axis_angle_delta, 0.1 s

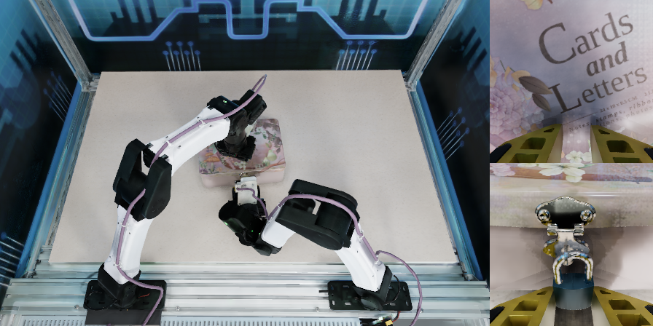R 303 5 18, 93 7 -36, 8 -100 3, 23. L 365 24 98, 16 -6 -98, -30 -95 1, 19. Camera -165 -5 967, 50 1 -86, 1 -100 -1

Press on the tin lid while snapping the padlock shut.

right position: 0.0 0.0 0.0; rotation: -0.72 0.61 0.34 0.1; gripper: 0.0
left position: -1.3 0.2 -1.7; rotation: 0.53 0.84 -0.11 3.7; gripper: 2.0
